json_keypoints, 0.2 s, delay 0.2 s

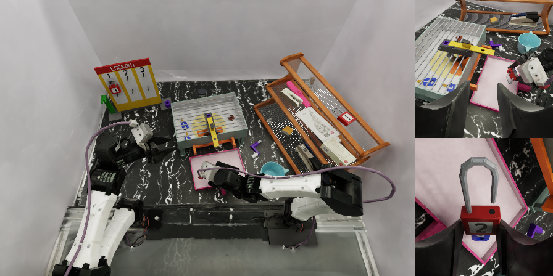R 176 -46 71, 66 41 -62, 75 -39 54, 42. L 190 147 290, 49 -86 -10, -87 -50 1, 36. Camera -192 2 962, 51 2 -86, 1 -100 -2
{"right": {"points": [96.7, -95.6, 146.2, 153.2, -34.1, 54.6, 199.4, -58.0, 87.8]}, "left": {"points": [130.6, 250.6, 301.3, 165.6, 133.0, 290.1, 214.2, 160.8, 289.7]}}

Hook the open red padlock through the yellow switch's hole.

{"right": {"points": [92.8, -86.4, 155.2, 181.4, -21.0, 106.5, 193.7, -34.6, 114.6]}, "left": {"points": [131.2, 251.5, 301.8, 166.9, 134.0, 290.5, 215.6, 162.4, 289.9]}}
